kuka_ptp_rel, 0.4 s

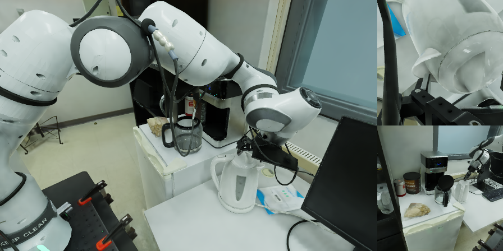R joints -22 46 -6 -81 35 117 -79, 671 -232 108, 14 44 -89, -61 75 27, 88. Camera 110 -490 576, 59 64 -50, 74 -68 0

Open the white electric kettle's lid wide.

PTP_REL {A1 0.30, A2 -0.96, A3 0.18, A4 -2.11, A5 0.25, A6 1.18, A7 -0.65}
